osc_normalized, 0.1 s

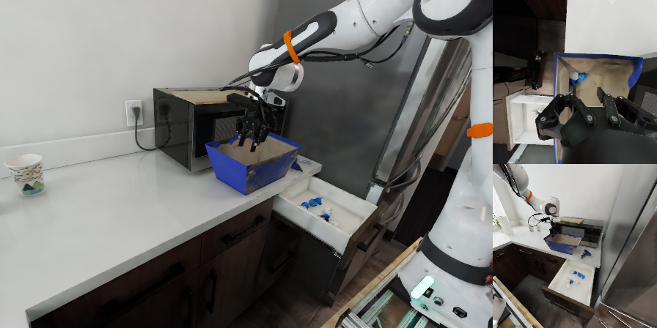R 615 143 178, -3 14 -99, 97 23 1, 54. Camera -27 661 496, 70 -57 -43, -58 -80 13

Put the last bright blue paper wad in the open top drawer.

[-0.003, 0.000, 0.000, 0.004, 0.007, -0.003, -0.23]
